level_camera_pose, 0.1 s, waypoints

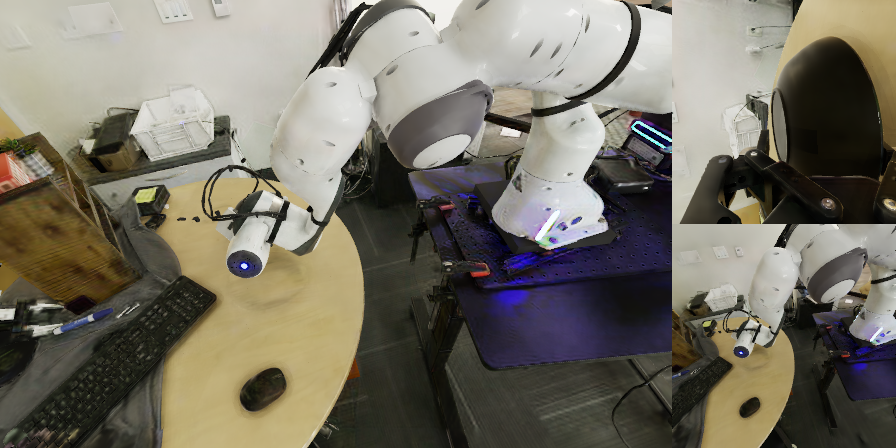R -288 596 669, -18 41 90, 6 91 -40, 88. Camera 661, -7 70 71, 100 10 0
R428649417482541590506591460088

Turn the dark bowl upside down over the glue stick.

R426653414480545587511589456088
